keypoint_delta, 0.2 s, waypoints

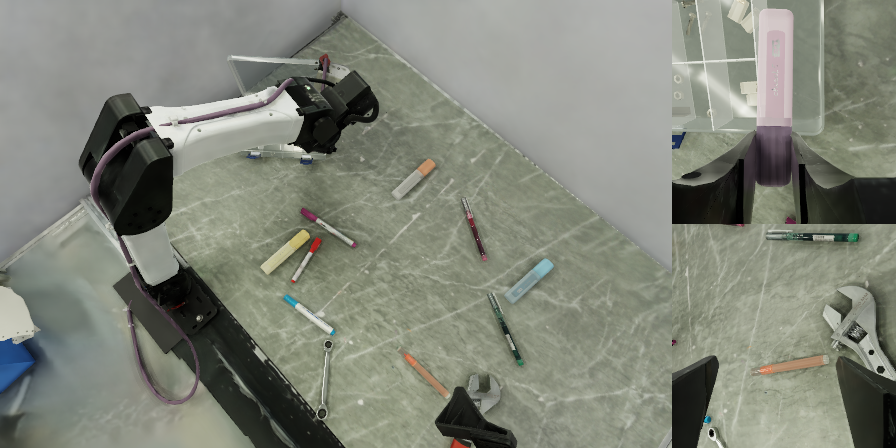R 211 606 -108, 50 48 72, 51 50 -70, 89. L -50 663 402, -12 78 61, 97 23 -11, 23. Camera 748, 0 95 31, 100 0 0

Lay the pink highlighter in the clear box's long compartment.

R500500500 L503500508490490510511497505
